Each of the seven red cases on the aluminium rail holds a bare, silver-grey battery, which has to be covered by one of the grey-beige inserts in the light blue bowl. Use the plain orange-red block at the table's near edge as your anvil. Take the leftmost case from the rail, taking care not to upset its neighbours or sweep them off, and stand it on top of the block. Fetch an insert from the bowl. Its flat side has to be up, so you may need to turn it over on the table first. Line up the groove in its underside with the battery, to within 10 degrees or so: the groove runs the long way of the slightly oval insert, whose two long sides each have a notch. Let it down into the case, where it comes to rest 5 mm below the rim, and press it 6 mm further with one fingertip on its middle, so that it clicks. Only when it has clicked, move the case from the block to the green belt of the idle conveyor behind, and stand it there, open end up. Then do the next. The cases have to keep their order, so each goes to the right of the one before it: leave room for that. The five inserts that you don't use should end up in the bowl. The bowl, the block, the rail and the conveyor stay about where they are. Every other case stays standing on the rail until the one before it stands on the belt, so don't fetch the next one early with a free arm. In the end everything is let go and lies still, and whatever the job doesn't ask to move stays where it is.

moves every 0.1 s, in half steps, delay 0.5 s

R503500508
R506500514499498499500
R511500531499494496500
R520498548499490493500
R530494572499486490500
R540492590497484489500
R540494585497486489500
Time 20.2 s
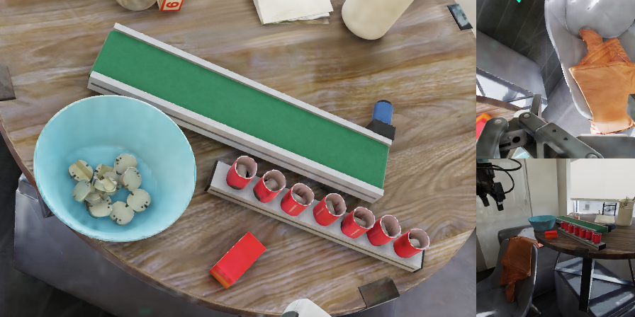C557 R526640262480597512404483476089e523581136

R543494590494486489500
R546494596496484487500
R549492602496484487500
R540494582497488489500
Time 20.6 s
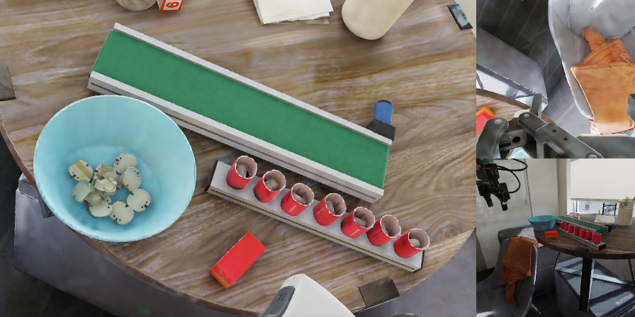C557 R528640269482598511405486471089e523578142

R541494583496488490460
R543494587497488489460
R547492597497486489460
R537492579497490492467
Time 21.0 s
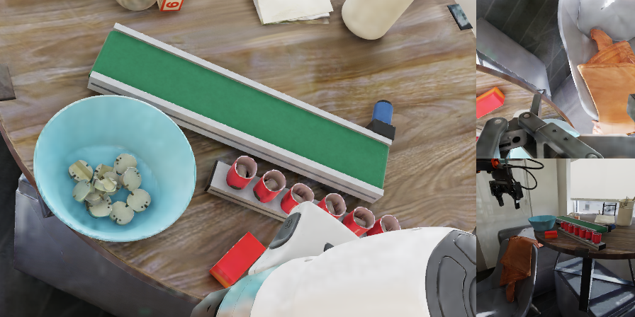C557 R532640280485598509407489465089e523573154

R537494585496490490476
R536496589496488490486
R540494599496486493495
R530494580497490494500
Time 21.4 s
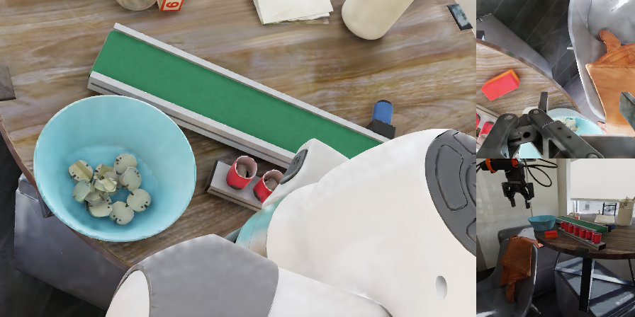C557 R537640291488599507408492461067e523570167

R530496583496490496500
R530496586494488494500
R532496590493486496500
R533498597493486496500
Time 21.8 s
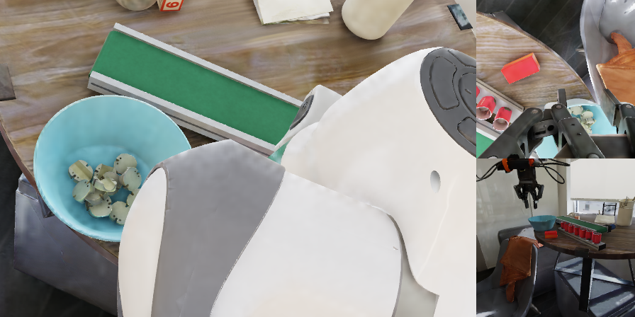C557 R542641301493600505410496456043e522569179

R534502602493488496500
R529500582493490496500
R529502576494492497500
R529502568496492499500
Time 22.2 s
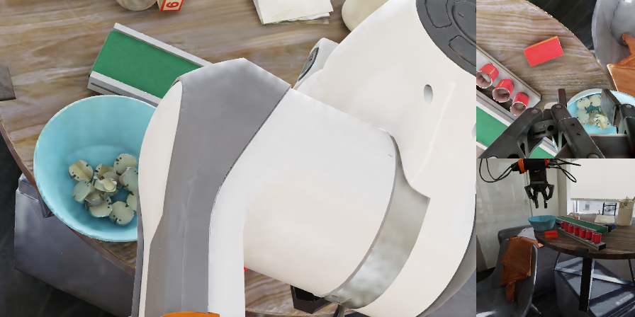C557 R547642312496600504412499452043e519570193

R523498554497494500500
R521500547
R517500540497496500500
R514498534
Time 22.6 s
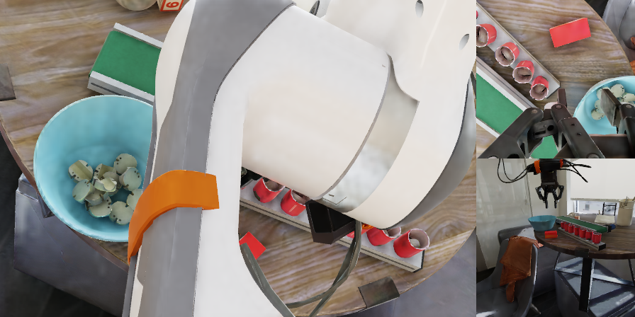C557 R551643324499600502415500448043e517574207

R511500528
R509502525
R507502521
R506504517
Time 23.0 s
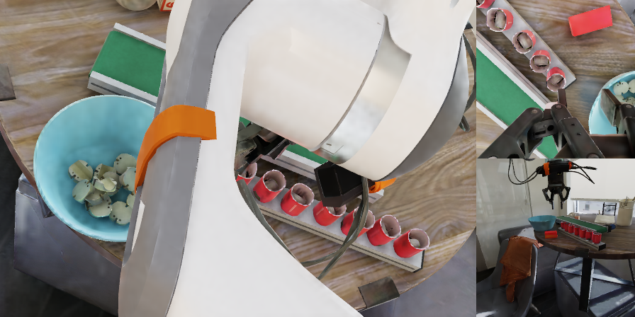C557 R554645331500600501416501446043e517577215

R504506513
R504506510
R503506508
R503500508
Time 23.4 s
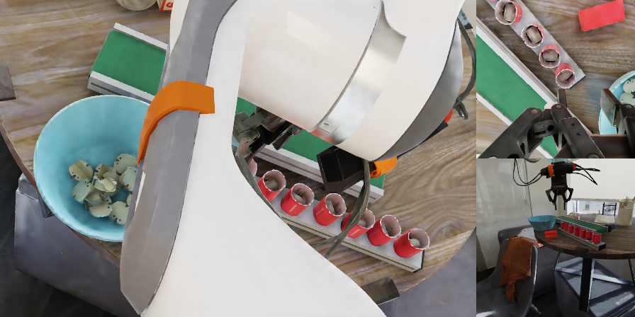C557 R555647334501600501416501446043e517579219

R500496508
R500494508
R500494508
R500494508
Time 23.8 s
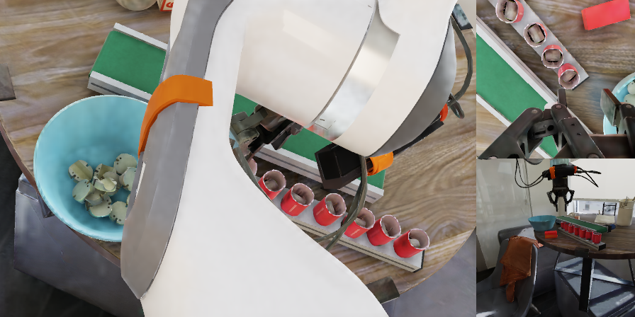C557 R555649334501600499416501445043e517580220

R500494508
R503494508
R503494506
R503498503
hold
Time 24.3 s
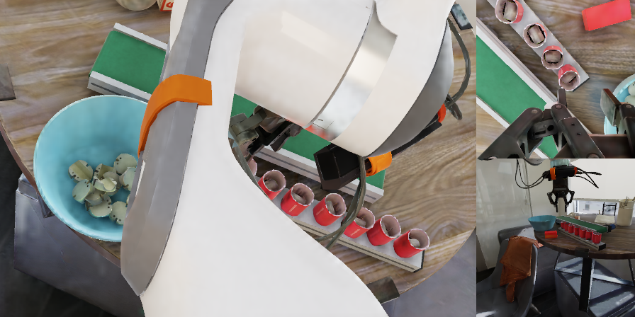C557 R555649335501600499416500445043e517580221

hold
hold
hold
hold
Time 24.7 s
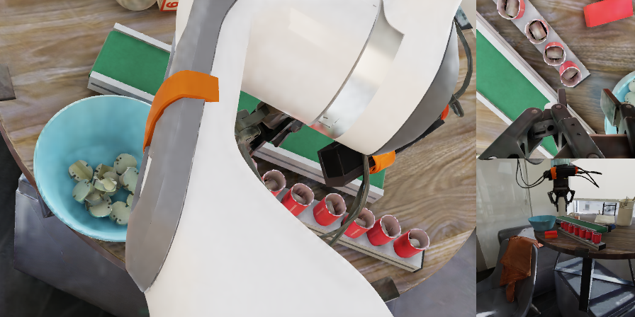C557 R556649336500600501416500445043e517581221

hold
hold
hold
R500506500500500500512
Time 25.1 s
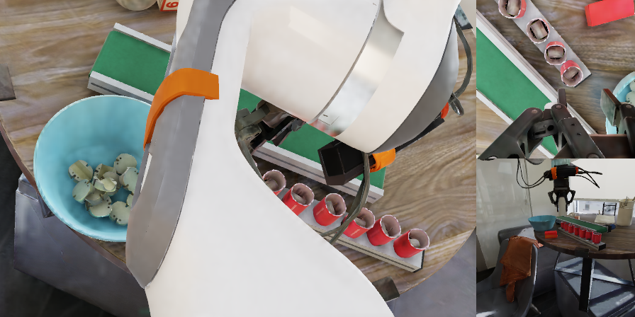C557 R556649336500600500417500445043e517581222

R500514500500500500512
R503530500500500500509
R504546501
R507560501
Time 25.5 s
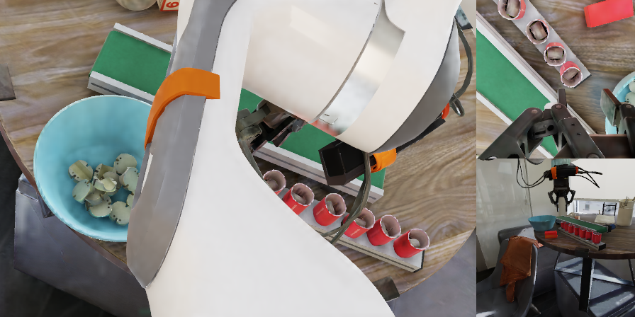C557 R556649336500600500416500445043e517581222

R508566503
R506552503
R504546501
R501538501
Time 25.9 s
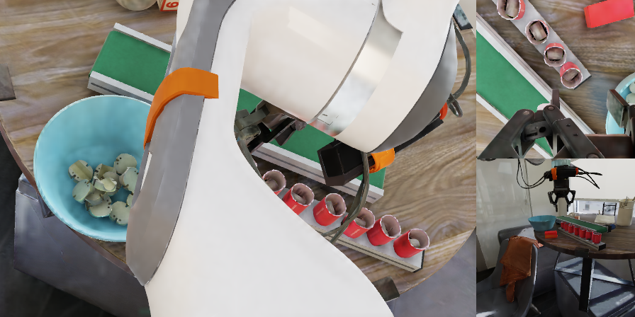C557 R556651335500600499417499445055e517581222

R500530503
R499530501
R499528501
R499526501
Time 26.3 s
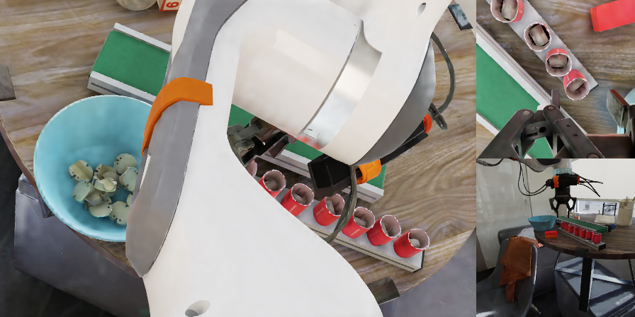C557 R557659336500600498416499445055e517582224

R499526501
R496526501
R496524501
R496522501
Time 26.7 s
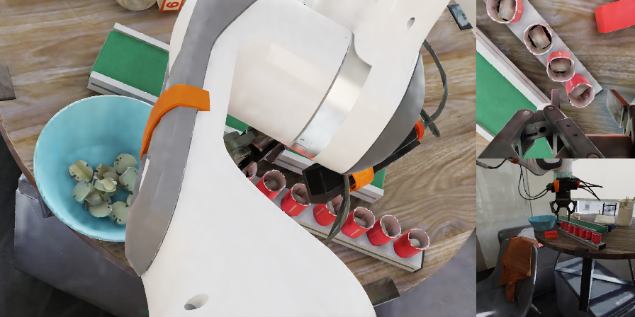C557 R557662336500600498416499445055e517583224

R496518501
R494514503
R494510503
R494508503
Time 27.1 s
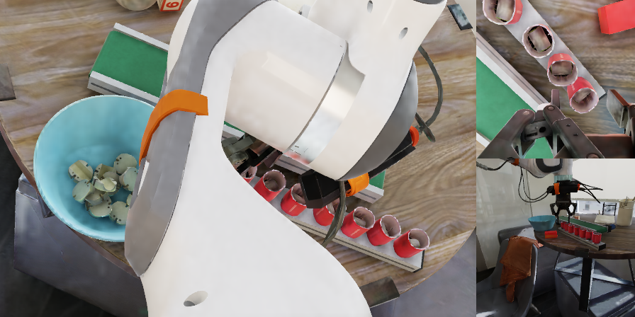C557 R558665336500600498416499445055e517583225

R494508503
R494508503
R494508500
R494504497
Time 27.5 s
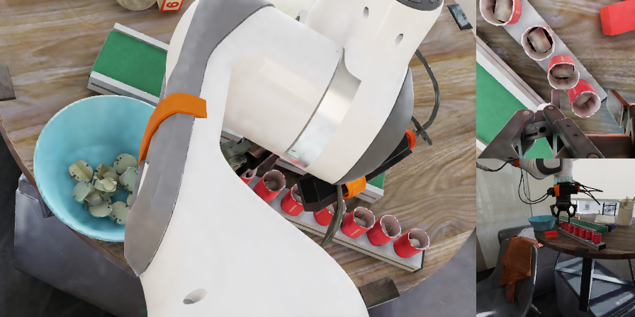C557 R558666336500600498416499445055e517583225

R496498496
R497494494
R497492494
R500494494
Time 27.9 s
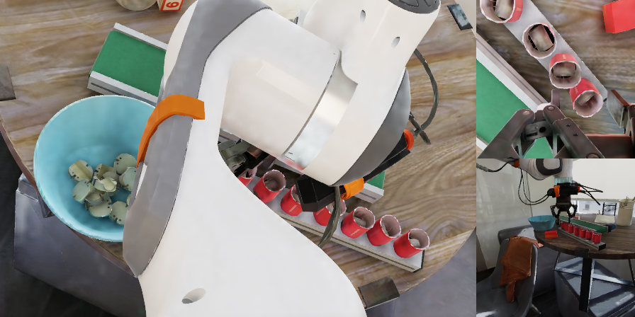C557 R558667337500600499416500445055e516583225

R500498497
hold
hold
hold
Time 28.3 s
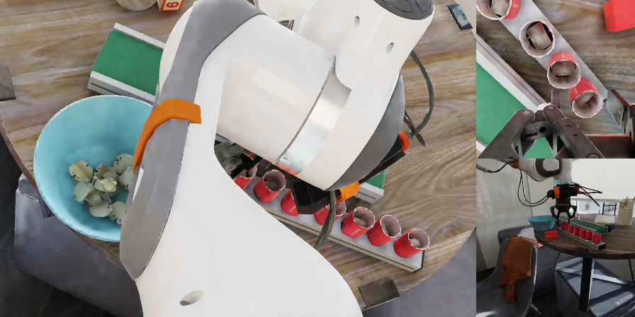C557 R557667336500600500417500445055e516582224

hold
hold
hold
hold
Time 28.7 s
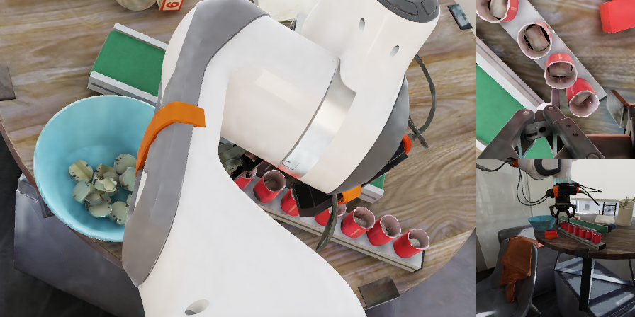C557 R557667336499600500417499445055e517582223

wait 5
R504500501499500499460
R503500500499500499460
R501500501499500499460
R501500501499500499460
R501498501499500499468
R501498501499500499470
R501498501499500499470
R501498501499500499470
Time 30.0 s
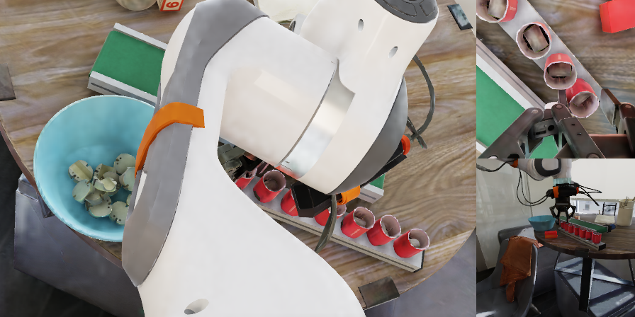C557 R557667336499600500416499445033e517582223

hold
hold
hold
R499498496
